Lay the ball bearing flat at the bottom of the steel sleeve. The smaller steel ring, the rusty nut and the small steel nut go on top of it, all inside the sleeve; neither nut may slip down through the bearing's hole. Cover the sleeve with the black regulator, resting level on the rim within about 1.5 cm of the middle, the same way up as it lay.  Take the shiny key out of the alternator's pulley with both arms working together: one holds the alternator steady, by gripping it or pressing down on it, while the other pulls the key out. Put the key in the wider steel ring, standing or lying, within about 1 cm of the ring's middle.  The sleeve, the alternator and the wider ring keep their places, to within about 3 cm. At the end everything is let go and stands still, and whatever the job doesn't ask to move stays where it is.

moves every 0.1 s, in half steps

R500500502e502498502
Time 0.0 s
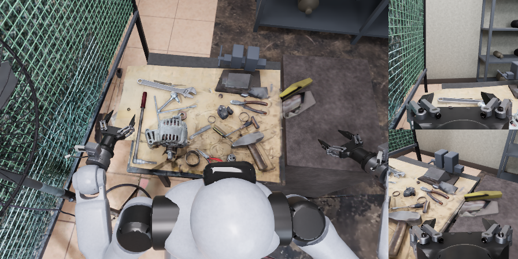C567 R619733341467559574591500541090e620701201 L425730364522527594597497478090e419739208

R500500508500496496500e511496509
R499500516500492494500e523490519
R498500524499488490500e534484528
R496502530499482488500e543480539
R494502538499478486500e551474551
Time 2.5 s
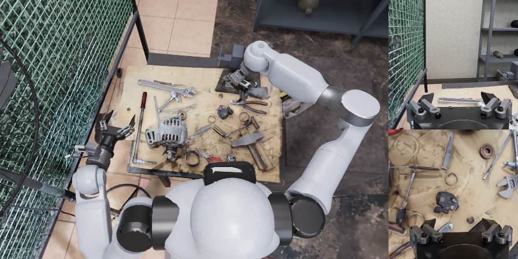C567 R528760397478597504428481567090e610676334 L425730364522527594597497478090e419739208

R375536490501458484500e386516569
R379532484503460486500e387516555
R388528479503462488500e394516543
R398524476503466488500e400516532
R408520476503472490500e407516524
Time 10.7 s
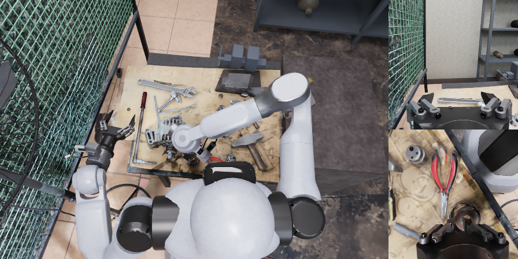C567 R492776333507599510440512421016e567669349 L425730364522527594597497478090e419739208

R502528506
R500530498500500500514e486496501
R500530498e486494499
R502520504
R502514502500500500492
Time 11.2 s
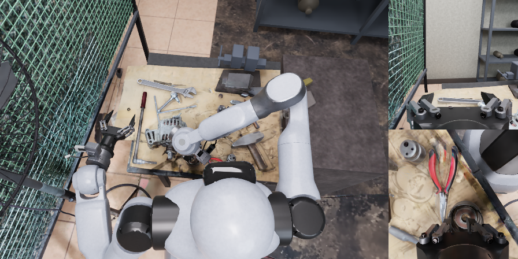C567 R492782334507599510440512421027e565670349 L425730364522527594597497478090e419739208

R500512500500500500491
R500512500500500500494
R498504496
R498498492
R498490494
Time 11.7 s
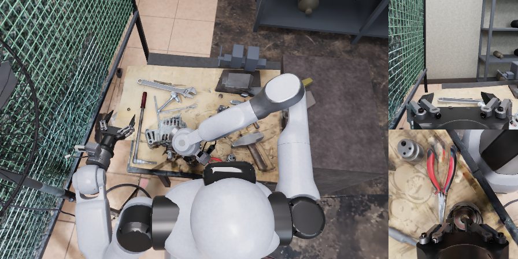C567 R492783333507599510439512421021e564670349 L425730364522527594597497478090e419739208

R496486496
R496474494
R496464492e494460494
R494456494500500500506e494452492
R494452494500500500506
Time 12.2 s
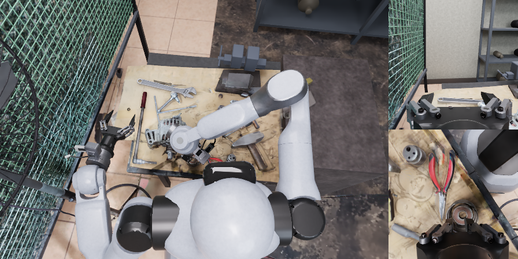C567 R491775332507599509439512422023e563663348 L425730364522527594597497478090e419739208

R496472496
R500492498
hold
hold
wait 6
R523496553500528500500e526480494
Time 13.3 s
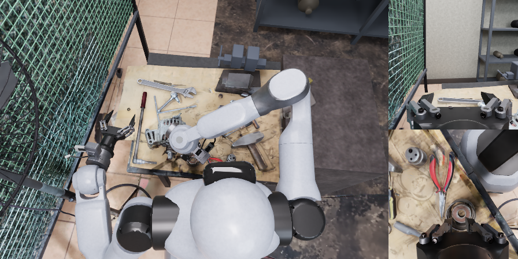C567 R491772331507599509439512422026e564661348 L425730364522527594597497478090e419739208

R569482648498584506500e577446479
R582470683503600510500e590440472
R547478613506554506500e547468483
R506494526502510502500
R496500496
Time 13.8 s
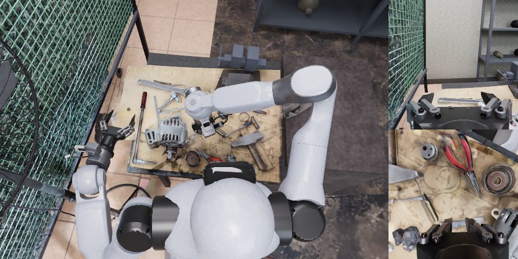C567 R503768357507600506409508461026e577652344 L425730364522527594597497478090e419739208

hold
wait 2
R499502508498506500500e498504502
R498504536498518502500e498510504
R503506576500536504500e500518506
R513508609502552504500e500528508
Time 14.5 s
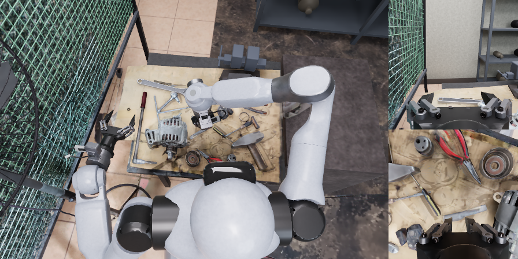C567 R503769366505600504403506477026e577654345 L425730364522527594597497478090e419739208

R526510631500564504500e503534510
R541512642500570506500e503538510
R555512645500572506500e505538510
R567512636500572504500e502540508
R572512622500568504500e502538508
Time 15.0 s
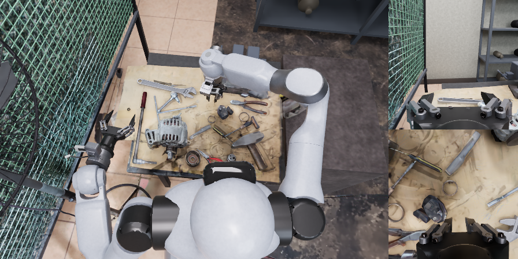C567 R514772399502600501407502538026e577663347 L425730364522527594597497478090e419739208

R568510598500558504500e502532506
R561506574500544504500e502524504
R539504544500526502500e502516502
R519504519500510500500e500508502
R504504504
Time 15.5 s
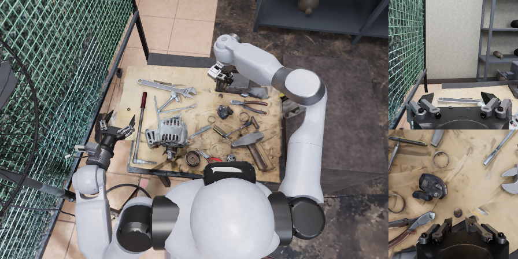C567 R524773412500600501420500561026e578667347 L425730364522527594597497478090e419739208

hold
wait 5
R500512500
R500524500
R502532500498500500507
R504530502500500500507
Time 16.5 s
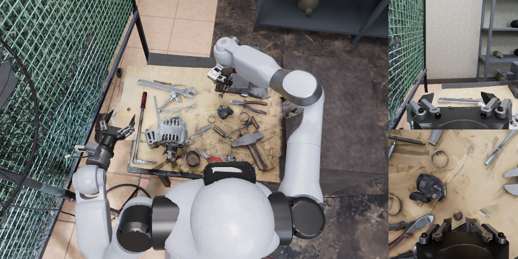C567 R524778412500600500420500561030e577670348 L425730364522527594597497478090e419739208

R504528504500502498506
R504528502
R502528502
R504528502
R502520502
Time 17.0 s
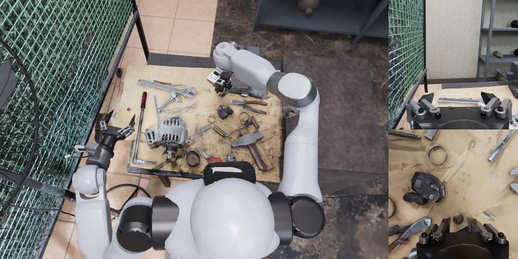C567 R524785413500600499421500561033e575674349 L425730364522527594597497478090e419739208

R502512500
R502506502
R502506502
R502504502502498500467
R502502502502498500467
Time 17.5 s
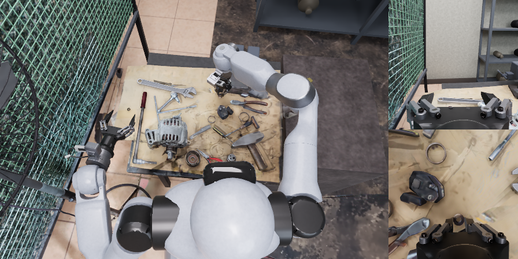C567 R524786413500600500421500561022e575675349 L425730364522527594597497478090e419739208

R502500498500500500479
R504500500500500500480
R504500500500500500480
R504500500500500500480
R502482500
R500464500
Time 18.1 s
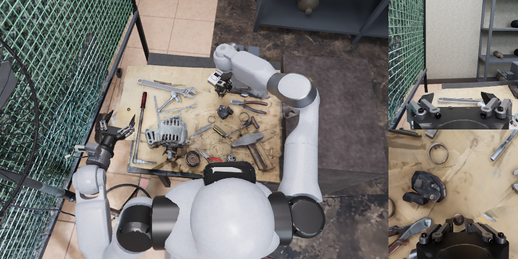C567 R525785412500600500421500561021e576674348 L425730364522527594597497478090e419739208

R498452502
R496450502
R498452502
R498452502
R496470502
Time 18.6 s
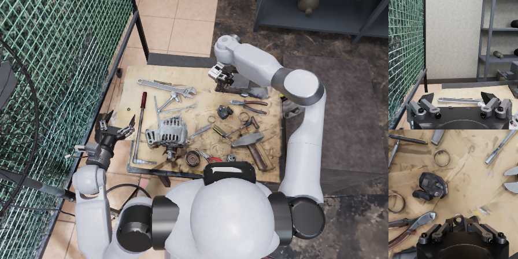C567 R525774413500600500420500561021e577668348 L425730364522527594597497478090e419739208

R496488502
hold
hold
R492500493500498500490e498500500
R474502470498492500490e498498500
R450504439496482498490e496496500
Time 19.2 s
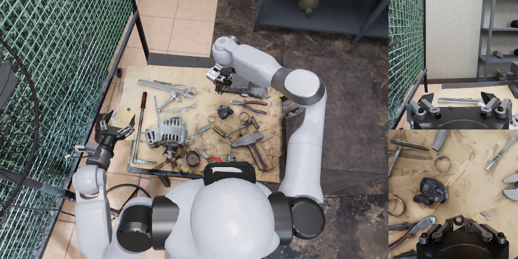C567 R522774408501600499418501557021e578667347 L425730364522527594597497478090e419739208

R428502410496472498490e494494500
R413500383494464500490e494492500
R409496361494458500490e492490500
R414492347496454500490e492490500
R424486334498452500490e492490500
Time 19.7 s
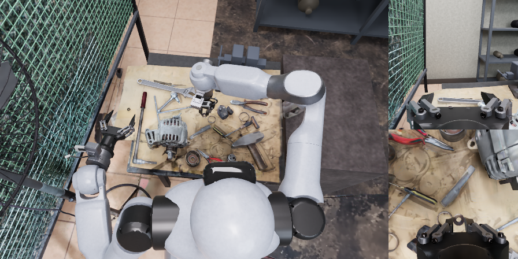C567 R504774380502600496405503531021e576666347 L425730364522527594597497478090e419739208

R435482332500450502490e492488499
R450478337502450502490e492488499
R466476348504454504490e494490498
R480476365502458504490e496492498
R489478388502466504490e496492498
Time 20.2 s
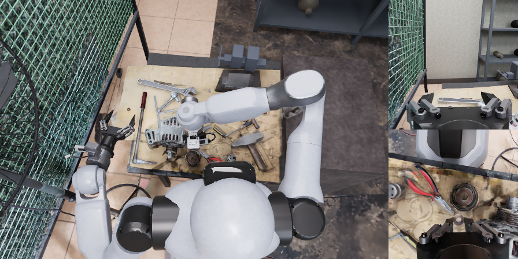C567 R493768339501600499401501488021e575663347 L425730364522527594597497478090e419739208

R495482418504474504490e496494500
R499490450502484502490e498496500
R499496480500494500490e498498500
R498496498
R498496502
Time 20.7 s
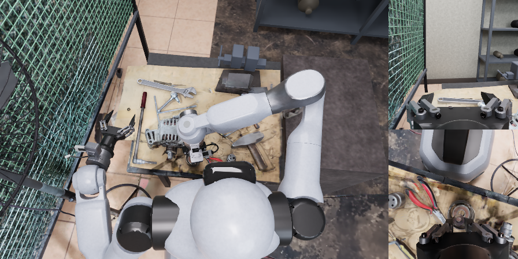C567 R492767330501600500402500479021e574663347 L425730364522527594597497478090e419739208

R498498502
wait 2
R494510502
R492522504
R494532504
R496534504e482496501
R496532502e482494501
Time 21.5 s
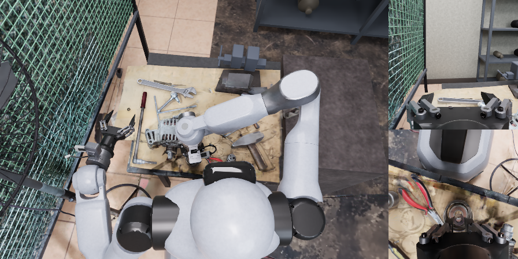C567 R491772330500600500402500478021e572664348 L425730364522527594597497478090e419739208

R498530506
R498530506
R500530502
R500530500
R500530500
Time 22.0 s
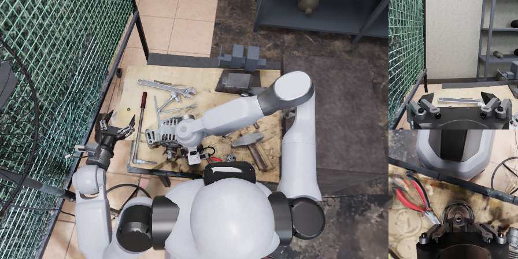C567 R490779331500600500402500478021e569666348 L425730364522527594597497478090e419739208

R500522500
R500516500
R500512502e504520502
R502510502e506520502
R500506500500500502514
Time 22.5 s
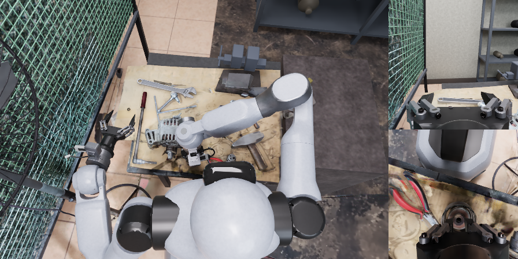C567 R490782331500600500402500478022e569670349 L425730364522527594597497478090e419739208

R498502502502500502507
hold
hold
hold
hold
R500492498
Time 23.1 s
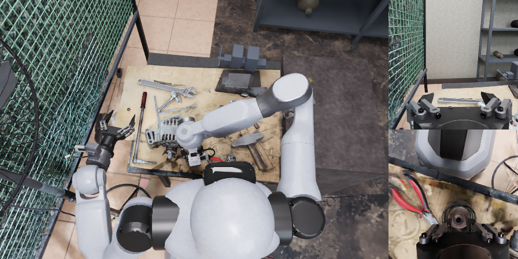C567 R490782331500600501402500478028e569670349 L425730364522527594597497478090e419739208

R500484498
R500474502
R500468502
R500462502
R500458502
